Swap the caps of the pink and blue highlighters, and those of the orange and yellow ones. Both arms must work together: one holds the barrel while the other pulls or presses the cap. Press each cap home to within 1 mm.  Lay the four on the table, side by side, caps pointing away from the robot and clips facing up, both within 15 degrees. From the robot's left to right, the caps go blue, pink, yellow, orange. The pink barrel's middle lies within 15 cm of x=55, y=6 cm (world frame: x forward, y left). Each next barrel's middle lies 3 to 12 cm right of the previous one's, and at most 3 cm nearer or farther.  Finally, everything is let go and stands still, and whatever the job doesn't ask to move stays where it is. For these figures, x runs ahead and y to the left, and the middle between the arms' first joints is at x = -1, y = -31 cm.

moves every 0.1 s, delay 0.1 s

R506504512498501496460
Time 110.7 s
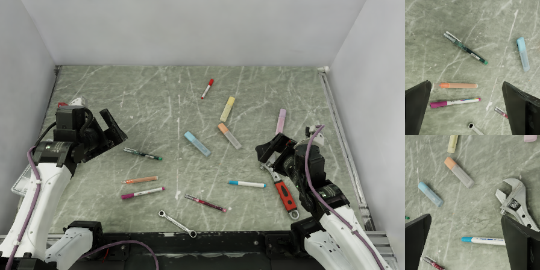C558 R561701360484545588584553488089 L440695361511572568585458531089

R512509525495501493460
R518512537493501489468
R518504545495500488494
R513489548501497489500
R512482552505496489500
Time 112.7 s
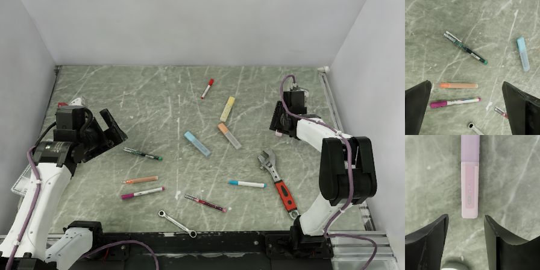C558 R582726400515575564596505472045 L440695361511572568585458531089

R508490523506500495500
R508490523506500495500
R508491522505500495500
R508490520505501495500
R507488518506501496500
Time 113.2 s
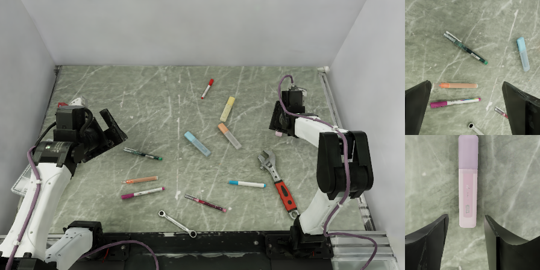C558 R582729402517575563596502472045 L440695361511572568585458531089

R507486517506501497500
R506485517506500497500
R506486516506500497500
R505486516506500497500
R505488514505500497500
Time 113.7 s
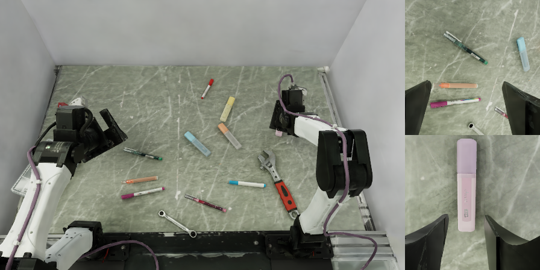C558 R583728404518574564596501472045 L440695361511572568585458531089

R503492509503500498500
R502497504
hold
R500502498
R500501498
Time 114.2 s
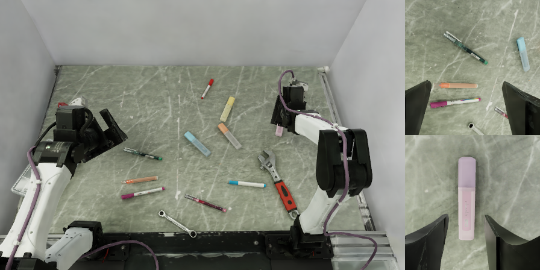C558 R584726407520571567596500472045 L440695361511572568585458531089

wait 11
R500506501500501500500
R500512503
R500517504
R500521504
R500519502
R500516501
R501515499
R500517499
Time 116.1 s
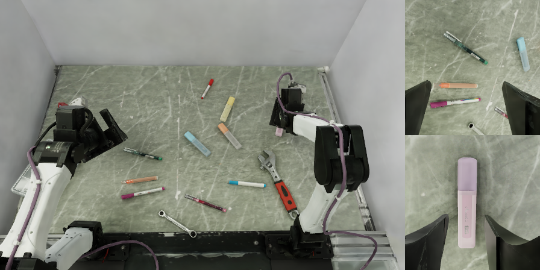C558 R584730408520571567596500472045 L440695361511572568585458531089

R500516498
R500516498
R501515498
R500513498
R500512498
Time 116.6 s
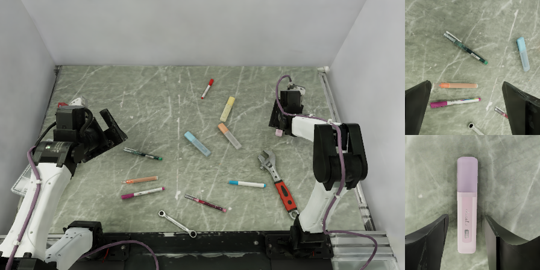C558 R584732408520571568596500472045 L440695361511572568585458531089

R500510497
R501509497
R501509497
R501509497
R500508497
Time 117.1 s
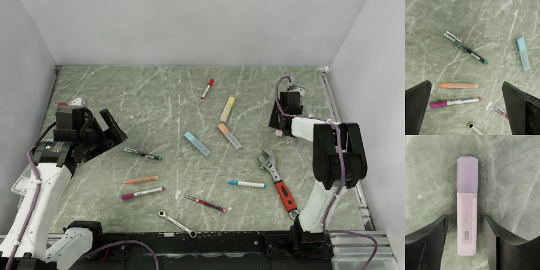C558 R584733408520571568596500472045 L440695361511572568585458531089

R500505498
R500502499
R500502499
R500502499499501501460
R500502499499501501460
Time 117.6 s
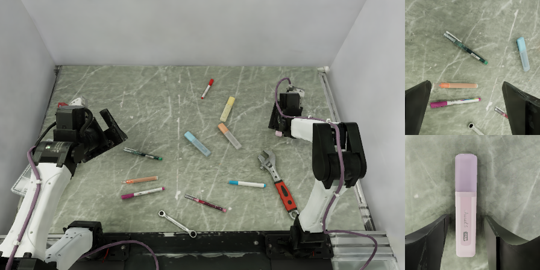C558 R584735408520571568596500472038 L440695361511572568585458531089

R500502498499501500469
R500502498499501500478
R500502498499501500478
R500502498499500500478
R500487502501500500490 L506501505501501496469
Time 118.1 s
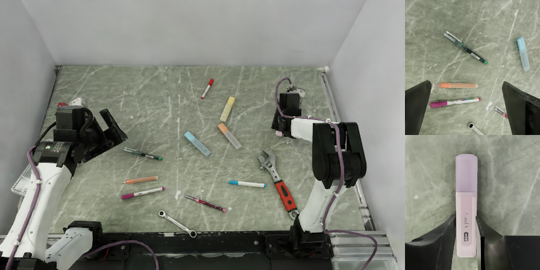C558 R584735408521571568596500471023 L440695361511572568585458531089

R499473505503500500490 L511503510502501492469
R499469506503500500490 L512503512502501492478
R496455507505500502490 L516500515504501490500
R494441509508499504490 L518496517506502488500
R491427512511499505490 L519495519507502487500
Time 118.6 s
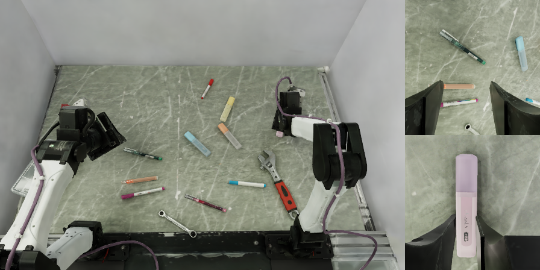C558 R585733407521573565595500470023 L442698363514573567583454532058

R491434513511499505490 L516495516506502489500
R480442508510497510490 L518495518506502488500
R470452500508496516490 L520494519506502486500
R465459496506495518490 L520495519506502486500
R456457495508494522490 L524495521507503484500
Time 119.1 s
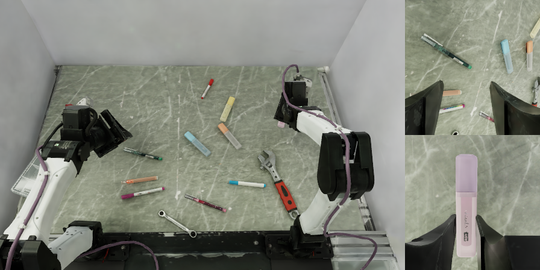C558 R582719408517570569594508468023 L447700367522569569577444530058

R449456495510493525490 L526494523508503483500
R457461498510493521490 L523492520508503486500
R454466495509493523490 L524491521508503485500
R451472491508493525490 L525490523509503483500
R459478492507494521490 L521490519508503486500
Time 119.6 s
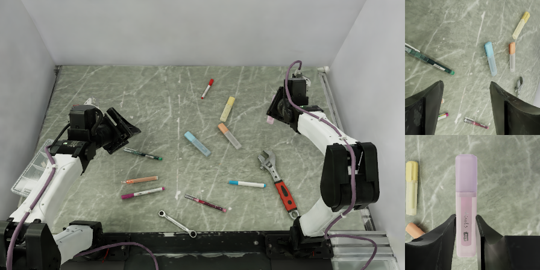C558 R570712406500568573591531472023 L453702373532562571569433528058

R453473493509493523490 L522492520507503485500
R451468495512493525490 L524489521508503483500
R458468498512493521490 L521488518508503486500
R454466497513493523490 L523490519508503485500
R451464498513493526490 L525488520509503483500
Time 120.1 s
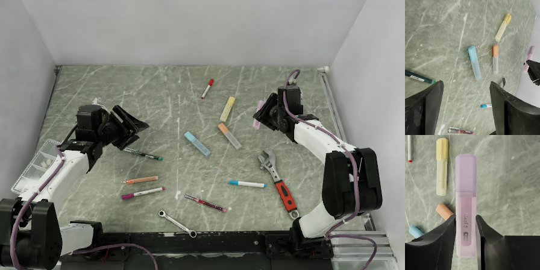C558 R557712401483566574582551474023 L459705379541555573558423525058

R459466498512494522490 L521487518509503486500
R454465496513493524490 L522490518508503485500
R452462496514493526490 L523487520510503484500
R445462493515492530490 L527487523510504481500
R440460492515491532490 L529489524510504480500
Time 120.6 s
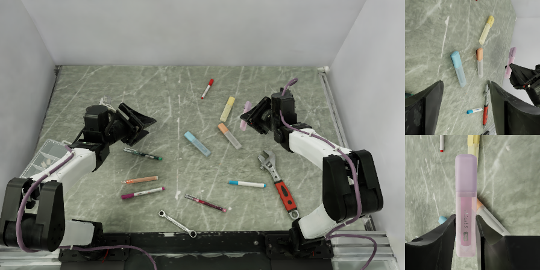C558 R545712398467557576569569478023 L466707385549545574546414522058

R454459497514493526490 L522484518510503484500
R455458497515493526490 L522481518511503483500
R453461496514494528490 L523479519512503482500
R446468491513493530490 L527483522512504481500
R442472488512491532490 L529487521510504480500
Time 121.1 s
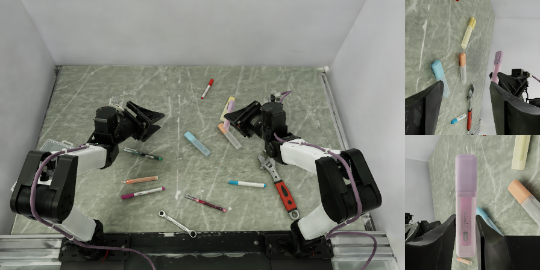C558 R529708395452539578547587486023 L473709392557533576531406518058

R458469493512493525490 L522480516511504484500
R461466494512495526490 L521474517513503484500
R462464493513496525490 L520469519514503484500
R462469491512495524490 L521471519513503485500
R466478490509496520490 L520473517512503487500
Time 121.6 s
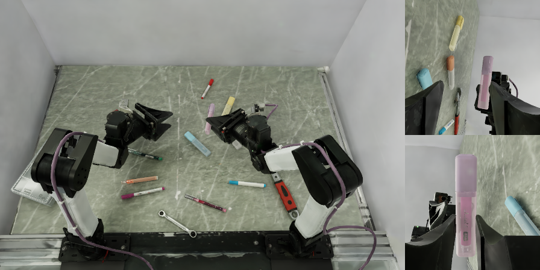C558 R513709391439522576524597490023 L481713396562522575516402516058

R475477494509498517490 L518471514512502489500
R479475497509499515490 L516471512512502490500
R482476496509498513490 L513474511510501492500
R484478496508498511490 L510477511509501493500
R486478497508498509490 L509478511508500494500
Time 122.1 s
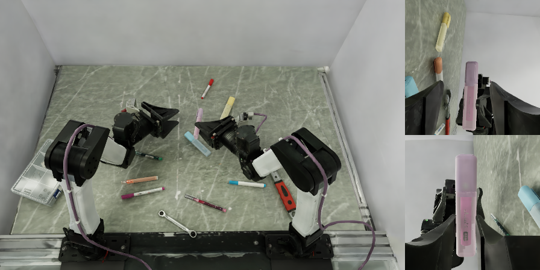C558 R505711388436514575510599490023 L486712398565513575507401512058

R486478497508498509490 L509479511508500494500
R485478497508498508490 L509480510508500495500
R485479497507498508490 L508481510508500495500
R486478498507498508490 L507481510508500495500
R489475499508498507490 L505481509507500496500
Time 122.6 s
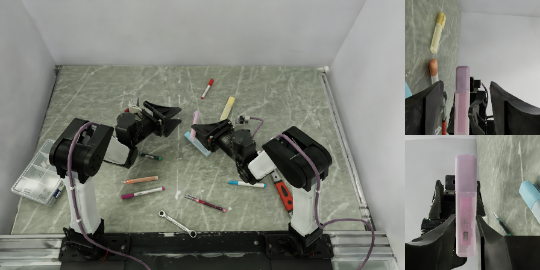C558 R502713387435512575506599490023 L488712400566510575504401510058

R491474501508498506490 L504481508507500496500
R492473501509498506490 L504480507507500497500
R491473501509498506490 L504481507507500497500
R491473501509498505490 L504481507507500497500
R492476501507498505490 L503484506506500498500
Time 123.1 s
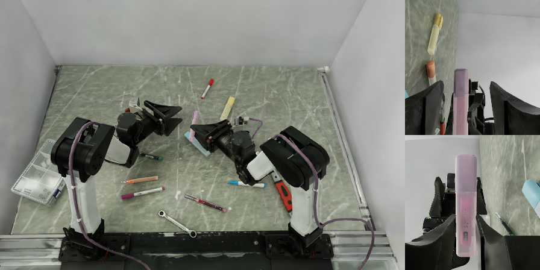C558 R501712387435509576504600491023 L489710401566508575502400509058

R494482500505498503490 L502490504504500498500
R498489500503499502490 L501496501
R499494499 L500500500
R499496499
R500497499
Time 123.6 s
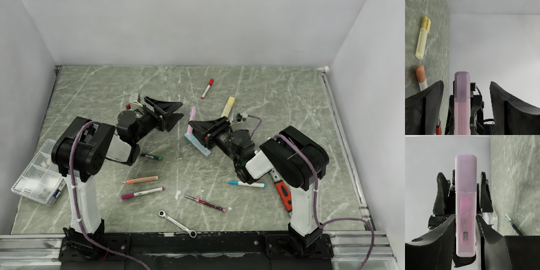C558 R499707388434503575500600496023 L490706402566502575500400504058

R500497499 L500502500
R500497500 L500502500
R500498500
R500498500
R500498499
R500498500
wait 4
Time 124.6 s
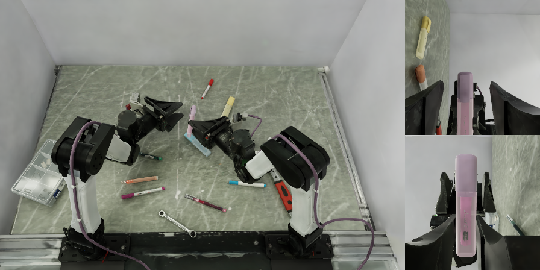C558 R499707388434503575500600497023 L490707402566503575500400504058

L507502498500501501491
L513502497500502501491
L518503496500503501493
L518502497
L514503498
L508502500
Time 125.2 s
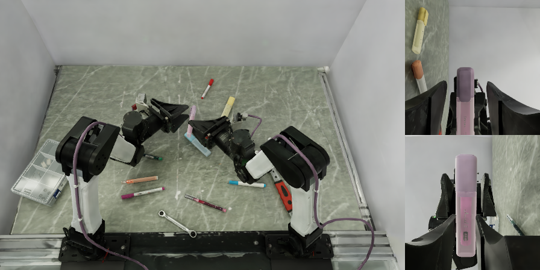C558 R499707388434503575500600497023 L495707400569503573500400504049

L506502501
L505502501
L507502501
L509502500
L508502500
